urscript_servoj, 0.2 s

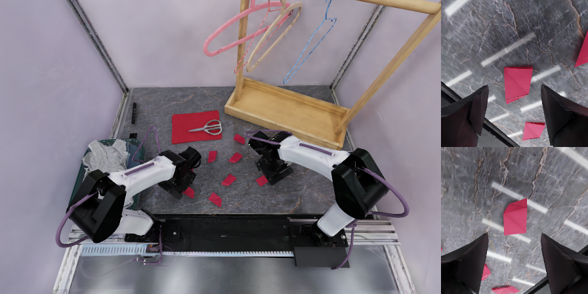R joints 38 98 63 -58 15 99, 226 -132 53, 12 -21 -97, -86 -51 1, 64. L joints -33 81 41 -51 -15 -94, 171 204 32, 11 23 -97, 87 -50 -2, 63. Camera -99 27 857, 49 4 -87, 3 -100 -3
servoj([0.6650, 1.7095, 1.0944, -1.0067, 0.2587, 1.7240]) # right
rq_move(62) # right
servoj([-0.5806, 1.4163, 0.7087, -0.8965, -0.2637, -1.6377]) # left
rq_move(64) # left

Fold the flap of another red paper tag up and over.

servoj([0.6604, 1.6964, 1.0970, -0.9887, 0.2598, 1.7044]) # right
rq_move(80) # right
servoj([-0.5917, 1.3901, 0.8149, -0.9986, -0.2529, -1.6312]) # left
rq_move(183) # left
